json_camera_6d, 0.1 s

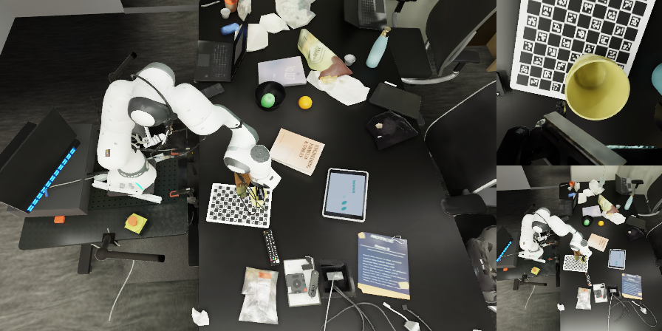R 48 105 1457, 2 43 90, -12 -89 43, 88. Camera 1495, 0 -46 -89
{"arm": {"position": [0.048, 0.105, 1.457], "rotation": [-0.992, 0.118, -0.037, -0.122, -0.894, 0.431], "gripper": 0.088}}

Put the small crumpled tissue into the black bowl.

{"arm": {"position": [0.046, 0.109, 1.454], "rotation": [-0.993, 0.104, -0.051, -0.116, -0.885, 0.451], "gripper": 0.088}}
